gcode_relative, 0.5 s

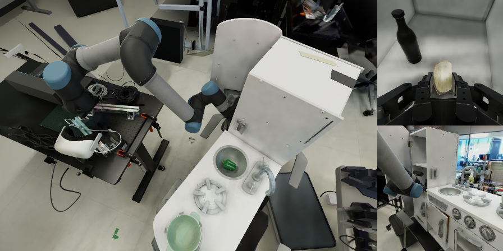R 835 255 -45, 74 -4 -67, -6 -100 0, 30. Camera 782 -325 802, -21 47 -86, 91 41 0

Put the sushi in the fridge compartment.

G91 G1 X-0.1 Y-0.3 Z-0.2 A0.0 B0.0 C0.0 S0.3
